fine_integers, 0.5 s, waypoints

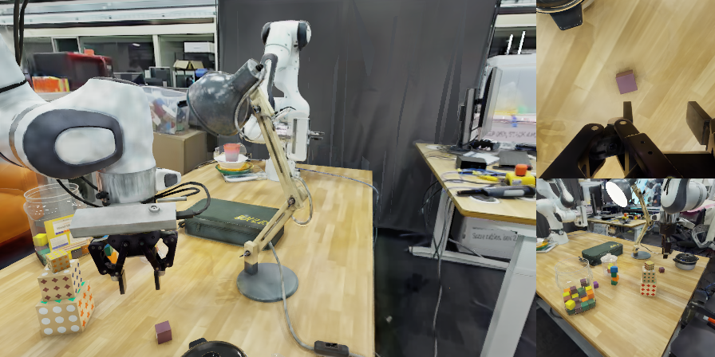R 451 -49 125, -2 -2 -100, -67 74 0, 53. Camera 145 -471 479, 83 46 -31, 49 -87 2
45106,-4915,12488,11270,-29045,132,5291

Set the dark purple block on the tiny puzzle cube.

46949,-6742,8170,14048,-28074,-80,5240
